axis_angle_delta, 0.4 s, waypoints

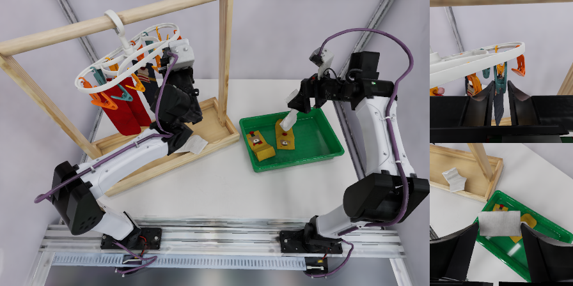R 393 -242 297, 56 66 -50, 71 -69 -12, 72. L 395 143 446, 91 33 26, 34 -94 -2, 19. Camera -121 8 864, 51 2 -86, 2 -100 -1

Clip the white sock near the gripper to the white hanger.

right position: 0.0 7.5 3.0; rotation: 0.73 -0.41 0.54 15.8; gripper: 6.7
left position: -2.8 -0.4 -1.1; rotation: 0.00 0.01 -1.00 8.1; gripper: 1.2
